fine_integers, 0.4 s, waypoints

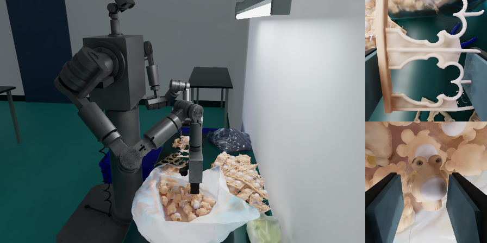R 373 -369 157, 0 1 -100, -9 100 1, 34. L 312 12 185, 8 -68 -73, -99 -13 2, 56. Camera 418 -1214 715, -10 93 -34, 99 10 0
37252,-36853,15664,1362,-31362,-157,3350,31242,1199,18469,19117,-16587,7456,5603

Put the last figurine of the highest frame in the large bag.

37907,-35157,21587,1353,-31359,-139,3250,31241,1196,18476,19113,-16590,7459,1528
